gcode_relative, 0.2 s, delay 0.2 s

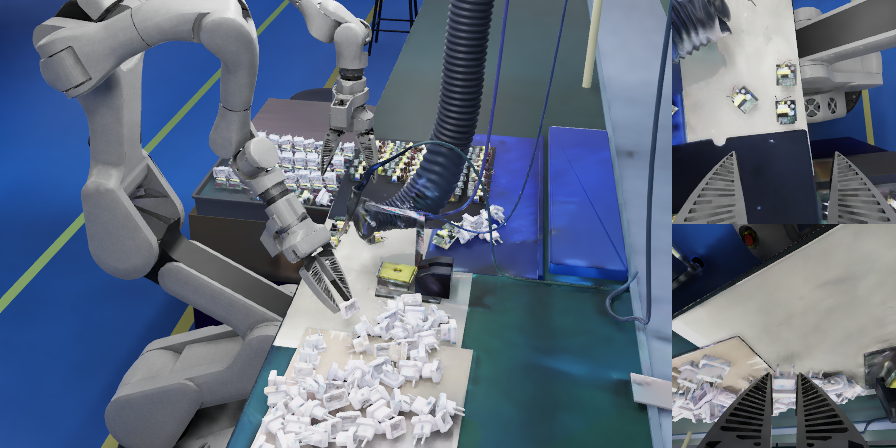R 521 -184 46, 60 -30 -74, 45 89 0, 32. L 453 264 114, 0 -9 -100, -99 11 -1, 119. Camera 820 -1704 1066, -17 86 -48, 98 20 0

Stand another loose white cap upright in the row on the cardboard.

T1 G91 G1 X-0.2 Y1.1 Z4.5 A7.1 B-0.2 C-2.2 S22.1
T2 G91 G1 X0.0 Y0.0 Z0.0 A0.0 B0.0 C0.0 S119.7
